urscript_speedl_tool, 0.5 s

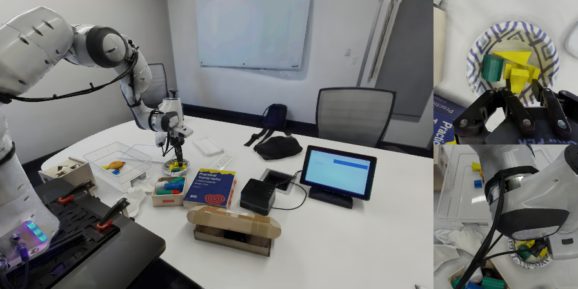R -215 596 949, -1 100 0, -28 0 96, 42. Camera 639, -1 46 89, 100 3 0

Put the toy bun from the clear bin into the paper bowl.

speedl(in_tool([0.016, -0.001, -0.086, -0.01, -0.01, -0.15]), a=5)
rq_move(20)
